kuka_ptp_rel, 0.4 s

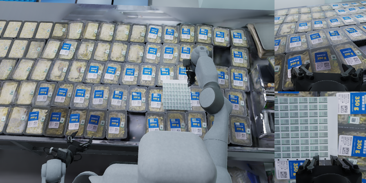R joints 27 78 -116 21 54 -2 -72, 690 -265 75, 0 0 -100, 100 0 0, 33. L joints 117 -68 -72 -136 -23 33 31, 297 334 159, 78 -21 -58, -27 -96 -2, 89. Camera -43 35 1319, 47 2 -88, 5 -100 0

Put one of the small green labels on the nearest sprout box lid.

R: PTP_REL {A1 -0.82, A2 0.22, A3 0.05, A4 -0.76, A5 0.03, A6 0.22, A7 0.19}
R: GRIP(32.4)
